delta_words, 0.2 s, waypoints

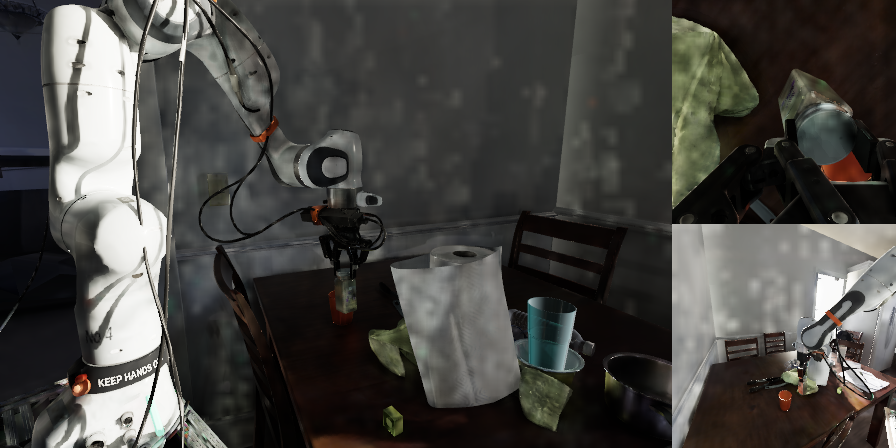R 16 312 860, -1 100 -1, -86 0 51, 44. Camera 497, 0 21 98, 100 2 0

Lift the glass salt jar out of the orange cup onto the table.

R left 6 down 38 near 18 tipaway 1 tipright 1 close 39
